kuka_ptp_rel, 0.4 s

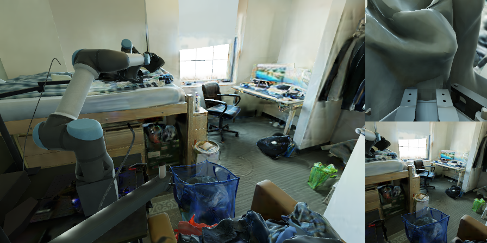R joints -120 -41 43 -148 -67 36, 945 -274 1331, 86 -4 -51, -42 -62 -66, 16. Camera -711 -129 1434, 85 -35 -39, -38 -93 0

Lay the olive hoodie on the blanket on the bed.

PTP_REL {A1 0.77, A2 -0.59, A3 2.44, A4 -2.70, A5 -1.15, A6 -1.33}
GRIP(0.1)
